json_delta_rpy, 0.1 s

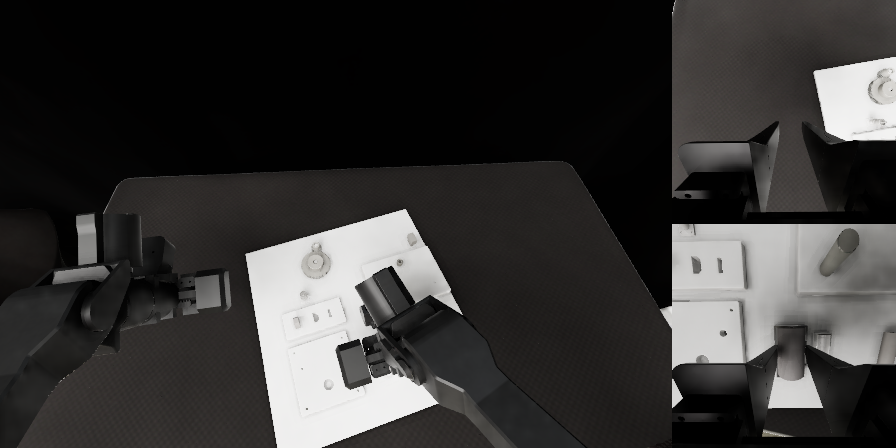R 384 -23 39, 19 7 -98, 31 -95 -1, 27. L 447 322 120, 42 7 -91, 16 -99 0, 26. Camera 273 48 605, 55 5 -84, 3 -100 -3

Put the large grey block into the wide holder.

{"right": {"grip": 0.49}, "left": {"grip": 0.32}}
